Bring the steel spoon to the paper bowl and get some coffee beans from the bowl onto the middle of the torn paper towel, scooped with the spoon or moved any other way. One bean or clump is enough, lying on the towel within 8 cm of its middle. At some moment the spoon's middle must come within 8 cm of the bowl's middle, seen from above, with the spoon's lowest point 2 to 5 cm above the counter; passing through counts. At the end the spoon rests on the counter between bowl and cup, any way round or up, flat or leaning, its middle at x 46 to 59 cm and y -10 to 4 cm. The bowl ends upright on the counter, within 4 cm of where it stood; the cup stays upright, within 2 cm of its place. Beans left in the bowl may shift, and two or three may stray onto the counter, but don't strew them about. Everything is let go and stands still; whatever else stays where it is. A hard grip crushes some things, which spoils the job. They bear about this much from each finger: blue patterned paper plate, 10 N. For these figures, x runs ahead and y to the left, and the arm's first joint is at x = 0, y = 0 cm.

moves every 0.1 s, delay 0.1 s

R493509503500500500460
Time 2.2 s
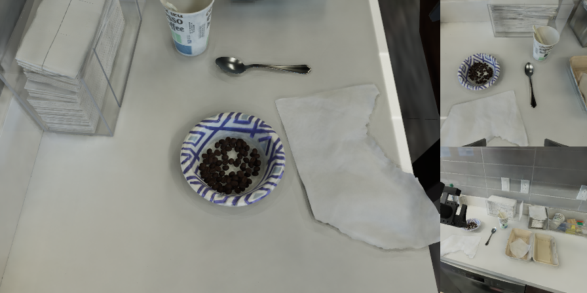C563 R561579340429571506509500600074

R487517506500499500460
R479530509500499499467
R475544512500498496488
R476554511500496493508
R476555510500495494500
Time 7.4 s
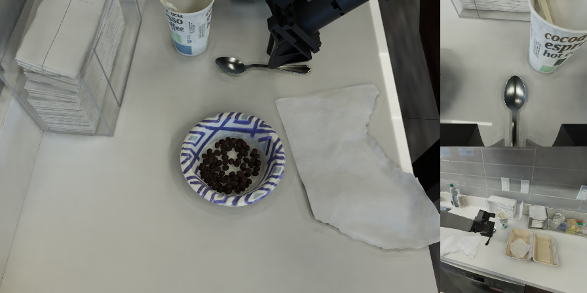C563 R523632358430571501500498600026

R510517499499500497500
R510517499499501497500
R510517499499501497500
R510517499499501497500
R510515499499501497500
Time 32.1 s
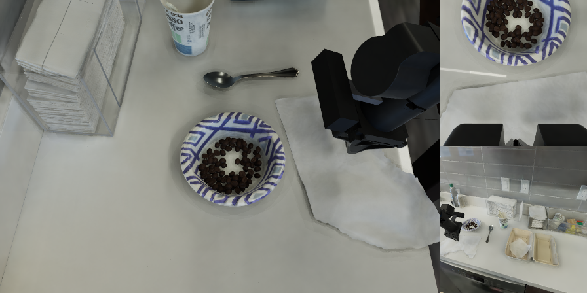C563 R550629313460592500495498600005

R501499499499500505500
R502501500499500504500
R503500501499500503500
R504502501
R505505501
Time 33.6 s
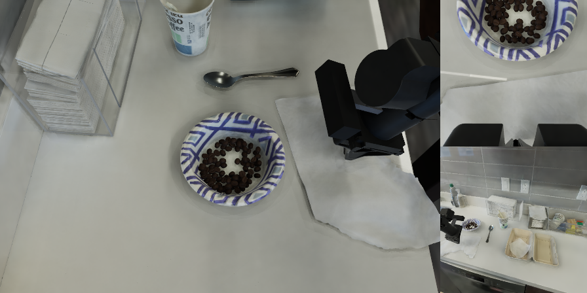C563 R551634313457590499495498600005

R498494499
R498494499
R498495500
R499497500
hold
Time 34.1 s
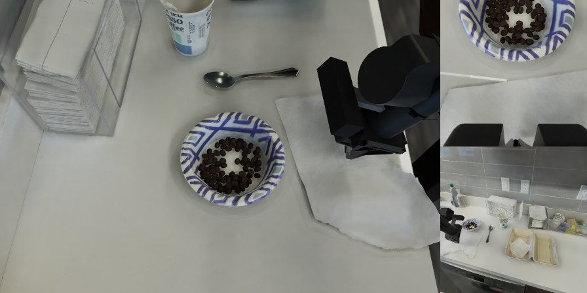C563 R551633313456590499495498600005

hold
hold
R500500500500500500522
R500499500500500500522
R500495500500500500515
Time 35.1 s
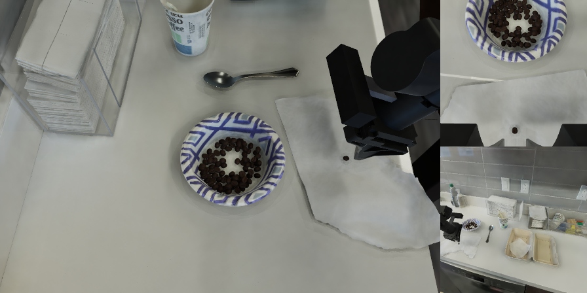C563 R552626313454589499495499600027

R528454502
R527467503502500495500
R520485504502501493500
R515497504503501493500
R510500503502500494500
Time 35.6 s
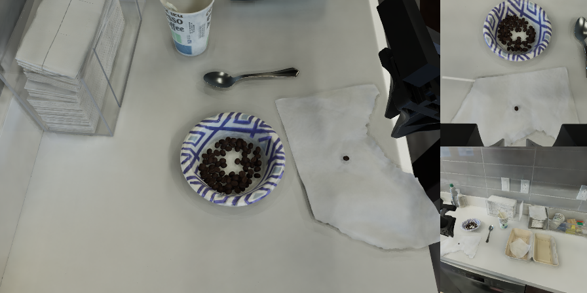C563 R558610313452588498495500600027

R506499501502500496500
R504498501501500497500
R503498500
R501497500
hold
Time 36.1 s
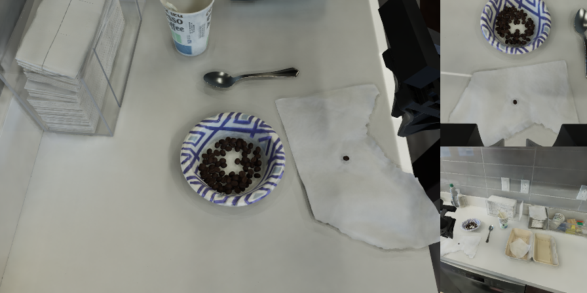C563 R560610314455589499495499600027

hold
R501503500
R501504500
R500503500
R500503500
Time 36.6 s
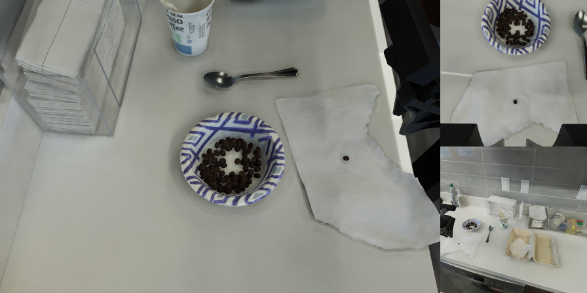C563 R560609313455589499495499600027

R500503500
R500503500
R500503500
R500503500
R500502500
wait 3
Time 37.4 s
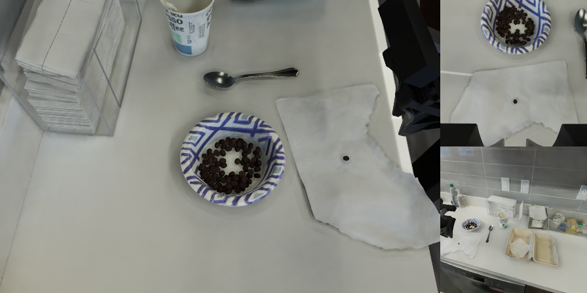C563 R560610313456590499495499600027

hold
hold
hold
hold
hold
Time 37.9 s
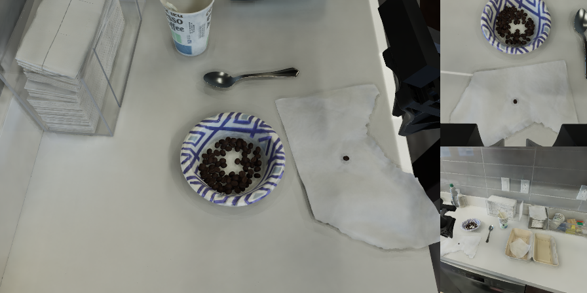C563 R560610313456590499495499600027

hold
hold
hold
hold
hold
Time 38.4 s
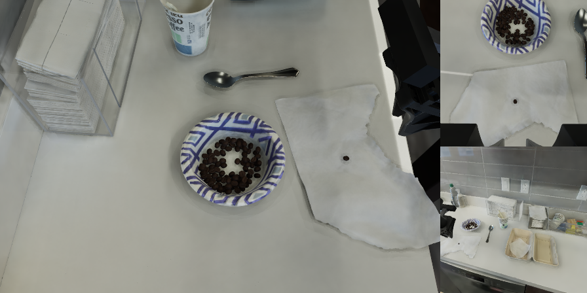C563 R560610313456590499495499600027

done
